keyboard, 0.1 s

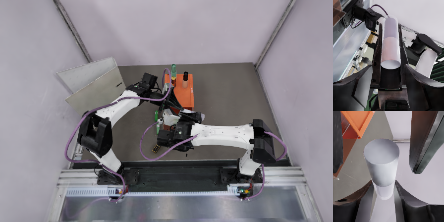R 109 683 375, 22 31 93, 31 -92 23, 30. L 32 664 382, 93 25 -27, 32 -91 25, 52. Camera 924, -3 86 51, 100 4 0

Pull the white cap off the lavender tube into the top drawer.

R> x30 L> d3 f2 s1
